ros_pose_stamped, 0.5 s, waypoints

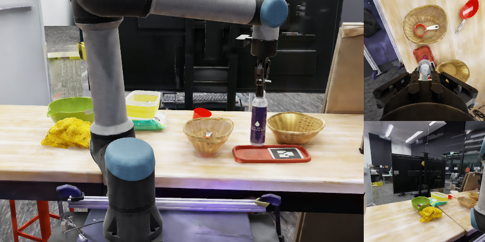R 255 -408 217, 0 1 -100, 88 -48 0, 26. Camera -909 17 563, 93 -14 -35, -15 -99 0
pose: {position: {x: 0.2546, y: -0.4080, z: 0.2173}, orientation: {x: -0.860, y: -0.510, z: -0.001, w: 0.003}}
gripper: {position: 0.0258}

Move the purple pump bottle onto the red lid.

pose: {position: {x: 0.2521, y: -0.4079, z: 0.2039}, orientation: {x: -0.860, y: -0.510, z: 0.001, w: 0.002}}
gripper: {position: 0.0002}
